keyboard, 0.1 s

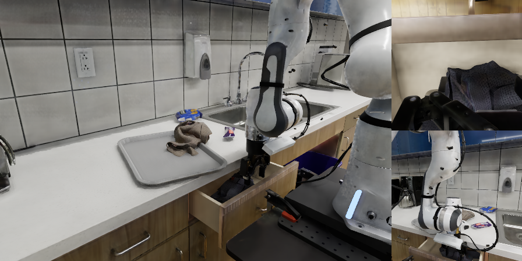R 216 484 846, 1 100 -1, -74 0 -67, 84. Camera 397, 0 32 95, 100 0 0

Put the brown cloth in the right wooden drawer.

> d1 r11 w1 x1
